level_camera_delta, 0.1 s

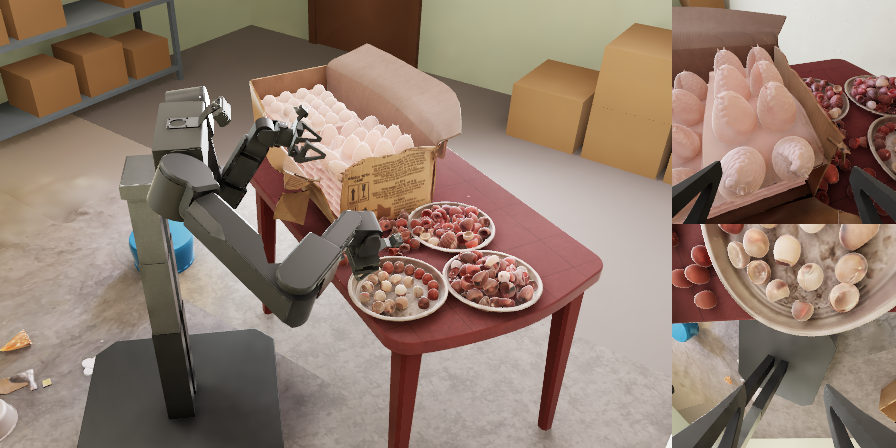R 51 1078 1380, -13 94 32, 31 35 -89, 60. L -48 953 1791, 92 37 13, 14 1 -99, 99. Camera 1217, 0 56 83, 100 0 0

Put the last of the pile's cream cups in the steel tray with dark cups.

done
